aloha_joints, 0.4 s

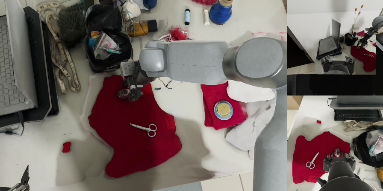R joints 33 72 -110 78 69 -15 -29, 489 -6 30, -2 34 -94, 100 5 0, 48. L joints 117 -69 -73 -137 -23 34 32, 292 337 208, 78 -20 -59, -26 -97 -1, 89. Camera 159 -9 1215, 25 -5 -97, -18 -98 0
[2.040, -1.211, -1.277, -2.384, -0.409, 0.593, 0.565, 1.00, 0.570, 1.255, -1.920, 1.359, 1.213, -0.261, -0.499, 0.54]

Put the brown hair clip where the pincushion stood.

[2.040, -1.211, -1.277, -2.384, -0.409, 0.593, 0.565, 1.00, 0.570, 1.254, -1.920, 1.359, 1.212, -0.262, -0.500, 0.23]
